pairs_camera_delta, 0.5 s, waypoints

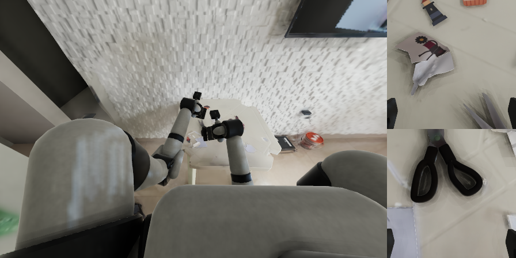R 105 25 645, -12 11 99, 98 -14 14, 89. L 17 -106 756, 19 0 98, 95 25 -18, 89. Base. Camera 549, 0 -69 -72

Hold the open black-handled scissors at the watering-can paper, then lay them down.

R: position x=+0 y=+0 z=+0 grip=-1 | L: position x=+0 y=+0 z=+0 grip=-1 | base forward=+22 left=+11 turn_left=+0.0
